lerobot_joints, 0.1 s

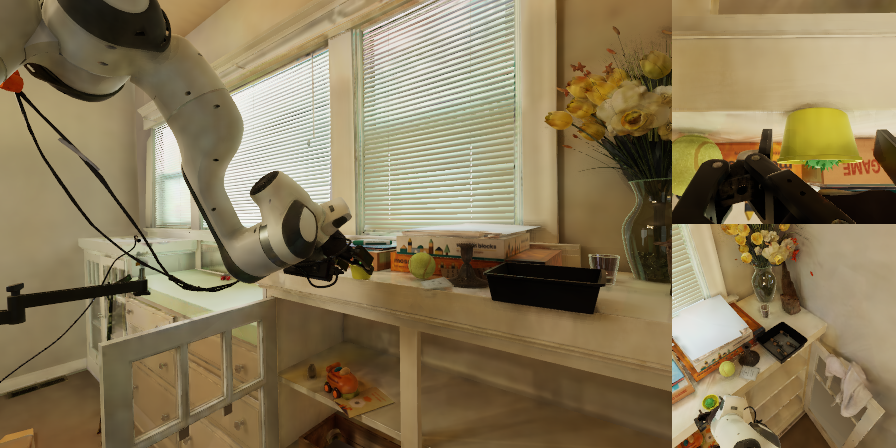R joints 33 34 -27 -119 -16 207 28, 746 154 24, 80 13 -59, -16 99 0, 76. Camera 197 -453 164, 62 78 -3, 78 -62 -2
{"j1.pos": 33.0, "j2.pos": 34.2, "j3.pos": -27.0, "j4.pos": -119.1, "j5.pos": -16.0, "j6.pos": 206.8, "j7.pos": 27.8, "grip.pos": 86}

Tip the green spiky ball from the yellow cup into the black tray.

{"j1.pos": 34.2, "j2.pos": 34.9, "j3.pos": -28.2, "j4.pos": -118.4, "j5.pos": -14.2, "j6.pos": 206.9, "j7.pos": 27.6, "grip.pos": 86}
